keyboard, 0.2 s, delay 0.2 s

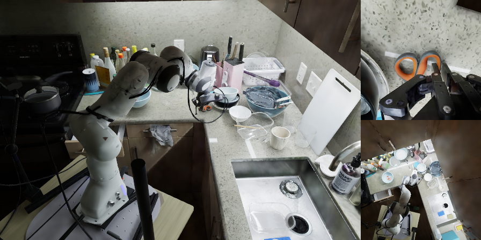R 126 904 1291, -7 98 20, -96 -1 -30, 12. Camera 919, 0 61 79, 100 0 0

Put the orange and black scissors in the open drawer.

> x11
